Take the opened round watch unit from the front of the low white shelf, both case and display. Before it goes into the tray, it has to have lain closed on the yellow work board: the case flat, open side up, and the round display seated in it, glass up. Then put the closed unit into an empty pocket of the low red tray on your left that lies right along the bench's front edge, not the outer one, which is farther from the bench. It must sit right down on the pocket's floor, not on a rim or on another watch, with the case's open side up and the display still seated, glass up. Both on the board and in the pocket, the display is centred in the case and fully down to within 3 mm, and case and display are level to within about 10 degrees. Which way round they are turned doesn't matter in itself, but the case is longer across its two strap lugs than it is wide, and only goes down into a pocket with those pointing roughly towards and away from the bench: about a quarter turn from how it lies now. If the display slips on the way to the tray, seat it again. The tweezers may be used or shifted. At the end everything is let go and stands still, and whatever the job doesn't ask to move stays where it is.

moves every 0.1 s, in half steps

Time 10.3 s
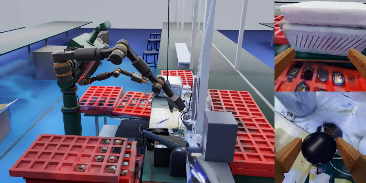C520 R570671629554582519538497408044e478561593 L526676800593536489489498401072e387678817

R489494493501548510500
R491494491501548508500
R489498493501542508500
R486502498501534506500
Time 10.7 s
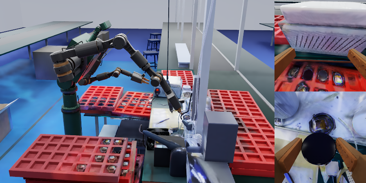C520 R568670628551586502504501400044e476555614 L526676800593536489489498401072e387678817

R494508497500518504500
R504510502
R514508500
R522504500
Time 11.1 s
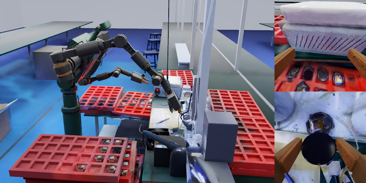C520 R569672627551586500499501400044e476556620 L526676800593536489489498401072e387678817

R516502498
R508500499
hold
hold
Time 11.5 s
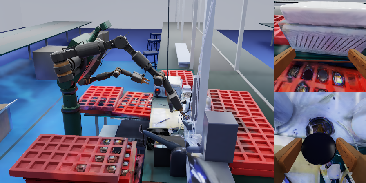C520 R571672627551586500499501400044e477558620 L526676800593536489489498401072e387678817

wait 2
R502504500500502500500
R504506500
R510510499
R514512498
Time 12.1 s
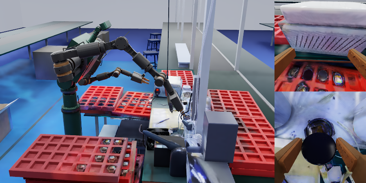C520 R573673627551586500498501400044e477560621 L526676800593536489489498401072e387678817

R512514499
R512510499
R508506499
R504504500
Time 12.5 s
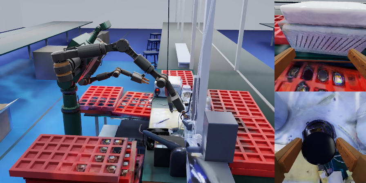C520 R575675627551586500498501400044e478563621 L526676800593536489489498401072e387678817

hold
hold
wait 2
R504500500
R508500499
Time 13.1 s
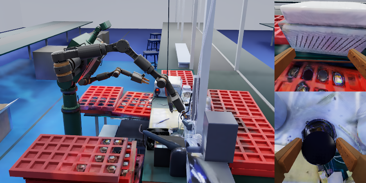C520 R575675627551586500498501400044e479564621 L526676800593536489489498401072e387678817

R516500500
R520500500498500500500
R518500500
R516500500
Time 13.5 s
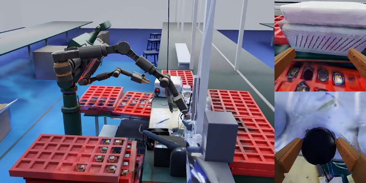C520 R579675627550586499498500400044e479567622 L526676800593536489489498401072e387678817

R510500499
R506500499
hold
hold
